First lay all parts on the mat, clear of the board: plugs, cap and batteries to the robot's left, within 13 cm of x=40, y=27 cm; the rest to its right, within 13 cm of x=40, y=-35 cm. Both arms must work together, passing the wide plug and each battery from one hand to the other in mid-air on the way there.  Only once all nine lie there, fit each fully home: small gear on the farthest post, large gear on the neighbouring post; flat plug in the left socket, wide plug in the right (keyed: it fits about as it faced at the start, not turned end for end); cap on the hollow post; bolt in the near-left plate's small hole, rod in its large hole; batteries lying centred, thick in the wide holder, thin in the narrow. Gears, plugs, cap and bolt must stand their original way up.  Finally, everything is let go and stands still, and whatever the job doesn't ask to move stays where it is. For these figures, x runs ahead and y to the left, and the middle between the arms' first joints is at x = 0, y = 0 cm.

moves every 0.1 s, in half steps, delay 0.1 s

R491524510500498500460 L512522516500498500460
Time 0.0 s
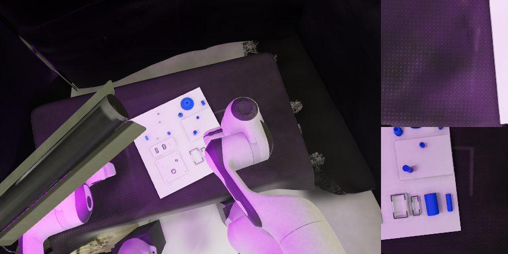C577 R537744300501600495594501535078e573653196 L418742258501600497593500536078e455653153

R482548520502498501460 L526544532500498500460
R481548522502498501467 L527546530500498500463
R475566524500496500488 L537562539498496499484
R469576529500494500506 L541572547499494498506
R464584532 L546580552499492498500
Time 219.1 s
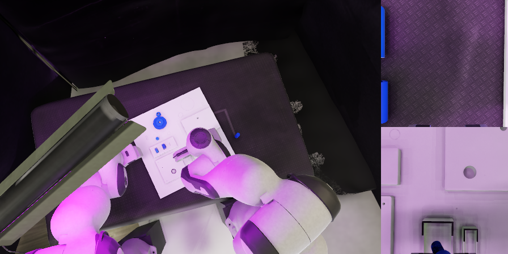C577 R506790291498600502588501547013e552649238 L429795274501600499588500547024e442652210

R437506457 L450510440
R431510458 L448516440
R446512470 L462514452
R454528479497502495490 L468516460
R464540488495504495490 L474520466
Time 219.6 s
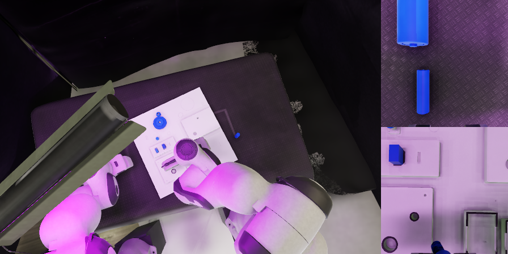C577 R496790283498600502588501547013e549649237 L420797266501600499589500546024e439651208

R467546491497504495490 L478522469
R467548493 L479526471
R470542496 L484524477
R471538498 L492520485
R475534499 L496516491
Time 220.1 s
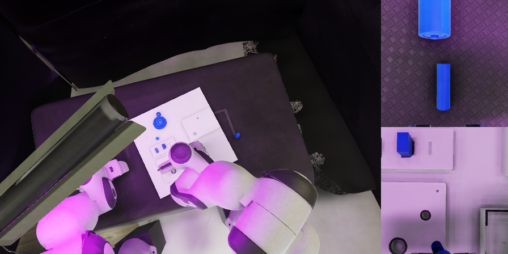C577 R493795281499600501588500547013e544651240 L416799262501600500589499546024e438652209

R475532499 L502512494
R477532500 L502510494
R477532500 L502510494
R477532500 L502510494
R479528500 L502510494
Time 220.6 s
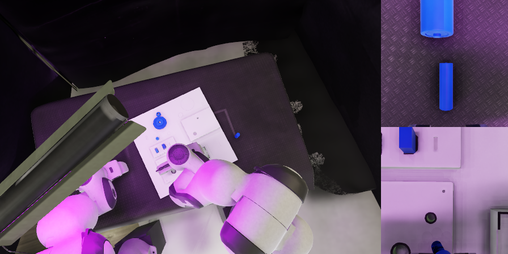C577 R492798280499600501589500547013e540652242 L416799262501600500589499546024e437652210

R481522501 L501508496
R483518501 L501504498
R485514502
R487514503
R487514503
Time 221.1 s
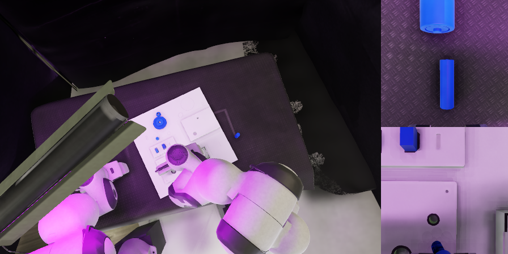C577 R491799280499600501589500546013e538653243 L416801261500600499589500546024e437653211

R489514503
R493510504
R496506505
R499502504
R501498502
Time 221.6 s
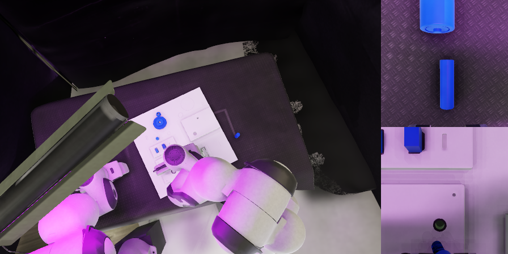C577 R489801280500600501589500546013e536654245 L416801261500600499589500546024e437653211

R503496503
R504496501
R502496501
R502496499
R502496499
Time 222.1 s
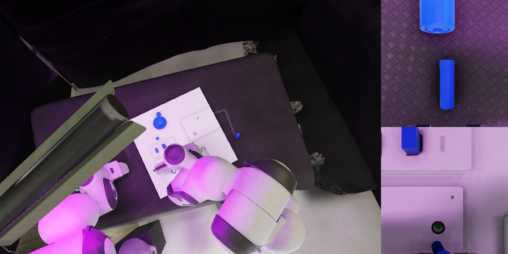C577 R489801280500600501589500546013e536654245 L416800262500600500589500546024e437653211

R502496499
R502496499
R502496499
R502496499
R502496499
R502498499
R502498499
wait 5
R500500500503498488490 L501490498
R502500501508500479490 L501482498
R500500500509502474490 L501476496
R496498501508504479490 L503478497
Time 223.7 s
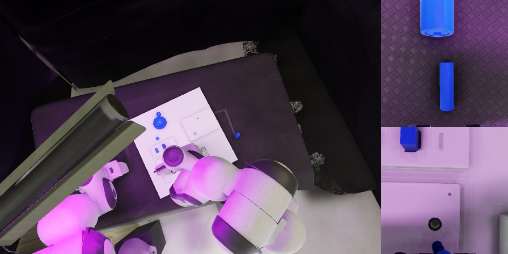C577 R491801279506600504588493547013e536654244 L416799262500600500589500545024e437652210

R493498504508504479490 L505490495
R496498507508504477490 L508504494
R497500510509504476490 L508514492
R495500509511504474490 L508520494
R495502509510504478490 L507522496
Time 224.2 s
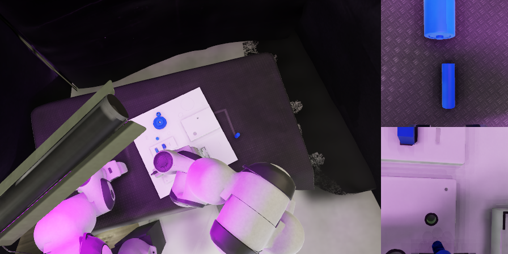C577 R491800279517598508586481547013e535654242 L416798261501600500589499546024e437651208

R493502509509504484490 L506520500
R495504511505504489490 L504518501
R497506512503504490490 L501516502
R499506512502504492490 L499514502
R497508512502504492490 L499514502
